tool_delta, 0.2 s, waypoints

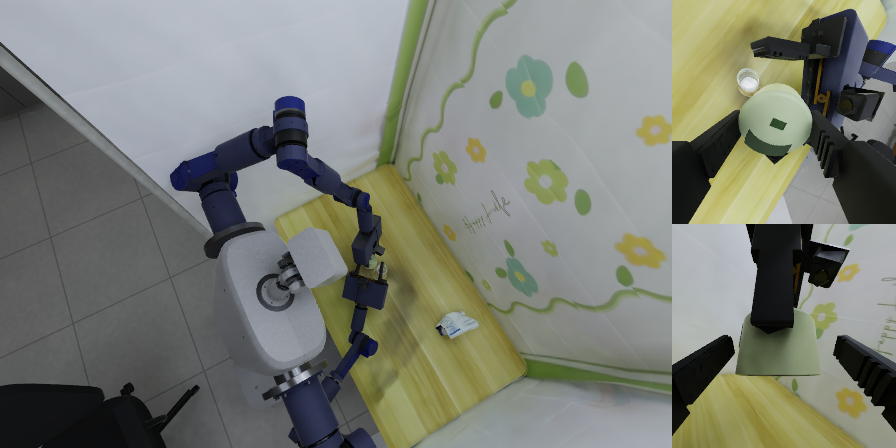R 124 1220 277, 20 -43 88, 89 -29 -34, 74. L 117 1205 287, 13 91 -39, -43 -30 -85, 46. Camera 1429, 0 95 33, 100 0 0

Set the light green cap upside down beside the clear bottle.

R499499500500499501501 L500500500500500500454
